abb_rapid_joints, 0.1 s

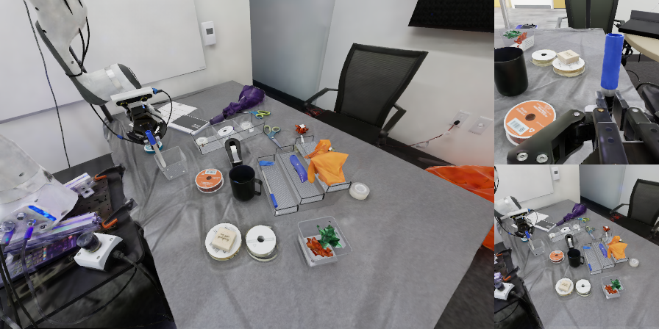R joints 8 24 22 -140 -59 88 -12, 342 -39 165, -6 -97 -25, -100 6 0, 13. Camera 307 -658 536, 40 62 -67, 81 -58 -6
MoveAbsJ [8.3,24.0,22.0,-139.6,-58.7,88.0,-11.6], vmax, fine, tool0;
g_MoveTo 13.0;

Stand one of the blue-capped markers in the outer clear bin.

MoveAbsJ [8.0,28.8,20.5,-137.4,-61.8,90.1,-9.6], vmax, fine, tool0;
g_MoveTo 0.0;
